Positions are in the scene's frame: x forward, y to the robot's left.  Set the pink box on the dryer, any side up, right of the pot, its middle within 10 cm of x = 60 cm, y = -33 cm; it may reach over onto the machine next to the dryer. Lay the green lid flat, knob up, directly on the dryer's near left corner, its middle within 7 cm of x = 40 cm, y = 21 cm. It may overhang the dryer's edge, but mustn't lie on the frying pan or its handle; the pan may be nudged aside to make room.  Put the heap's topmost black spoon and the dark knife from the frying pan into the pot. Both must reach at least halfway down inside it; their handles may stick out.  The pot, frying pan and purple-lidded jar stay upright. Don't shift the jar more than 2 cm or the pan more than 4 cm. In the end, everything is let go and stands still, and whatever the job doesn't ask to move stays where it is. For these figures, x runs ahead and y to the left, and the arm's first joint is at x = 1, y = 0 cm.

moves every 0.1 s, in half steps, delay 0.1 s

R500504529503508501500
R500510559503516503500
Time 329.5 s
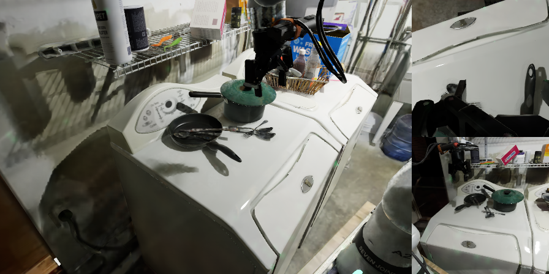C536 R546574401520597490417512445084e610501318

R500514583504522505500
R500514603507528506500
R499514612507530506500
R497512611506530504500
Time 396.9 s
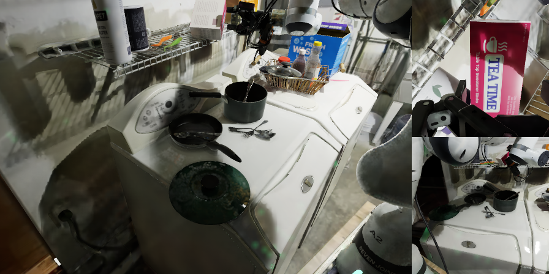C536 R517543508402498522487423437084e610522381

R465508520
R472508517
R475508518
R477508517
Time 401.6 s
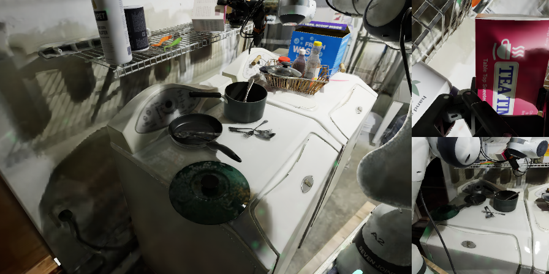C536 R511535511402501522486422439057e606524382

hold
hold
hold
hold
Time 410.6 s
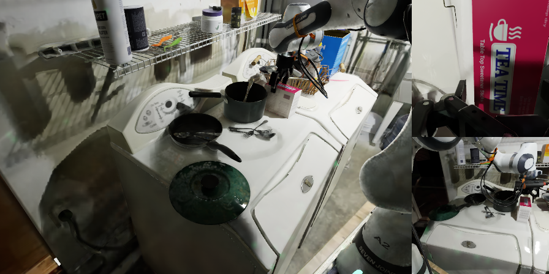C536 R583613497502599514430511429084e604517374

R499370474
R501368469
R501372467
R501378467
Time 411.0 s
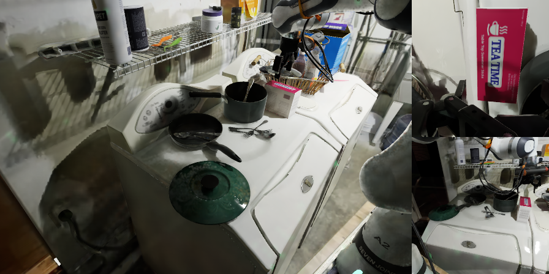C536 R583595494503599514430513430084e603513368

R501380469
R501418478
R500456489
R498488496498500505500
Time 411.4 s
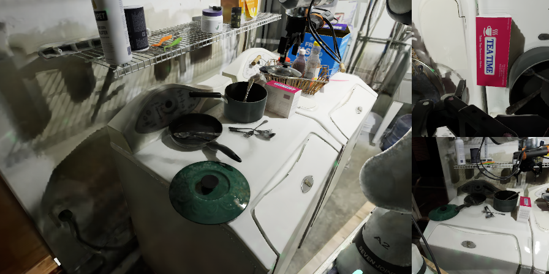C536 R584578489504599515430513430084e603509361

R499504503496500506500
R497508503496500506500
R498506505498498505500
R499504507
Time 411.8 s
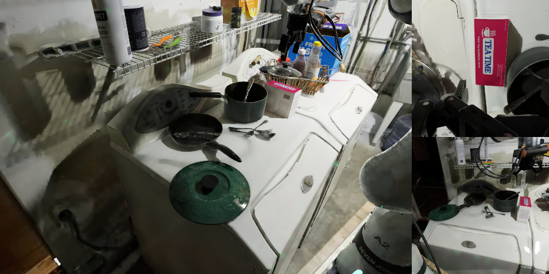C536 R584577488503599514430512430084e603509361

R499502507
R497500508
R496498506
R497498503
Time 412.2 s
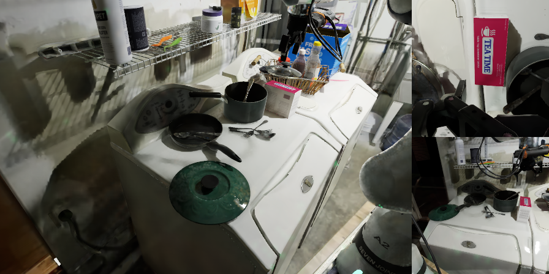C536 R584578489501599513430510429084e603509361

hold
hold
hold
hold
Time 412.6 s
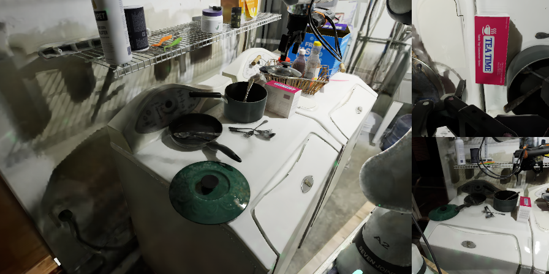C536 R584577489501599514430511429084e603509362

hold
hold
hold
hold
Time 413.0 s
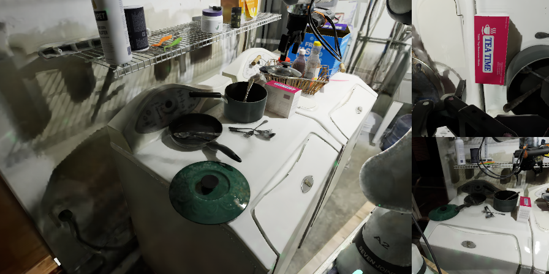C536 R583577489501599514430511429084e603509362

hold
hold
hold
hold
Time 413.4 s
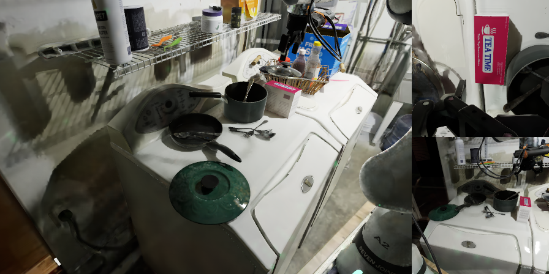C536 R583577489501599514430511429084e603509362

hold
hold
hold
hold
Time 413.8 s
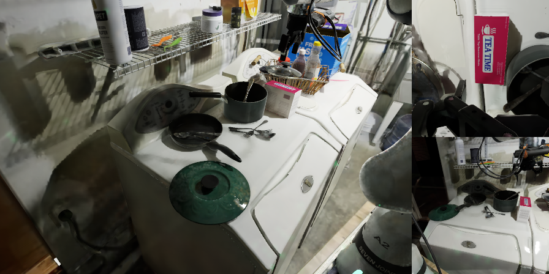C536 R583577489501599514430511429084e603509362

done
